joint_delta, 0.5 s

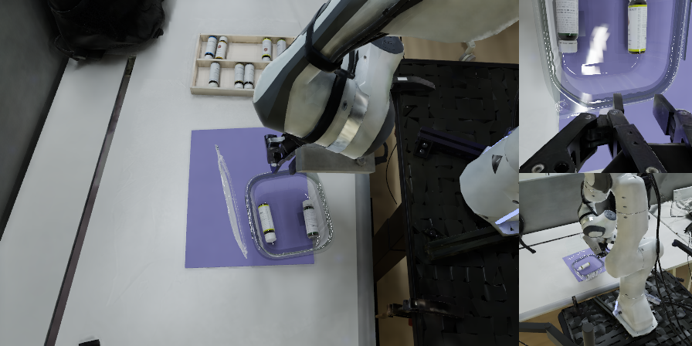R joints 7 12 1 -150 107 177 -22, 417 -16 106, 32 9 -94, 92 20 33, 31. Camera 436 378 842, 3 -46 -89, -100 -7 0

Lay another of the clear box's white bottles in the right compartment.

R627484443516822513222501
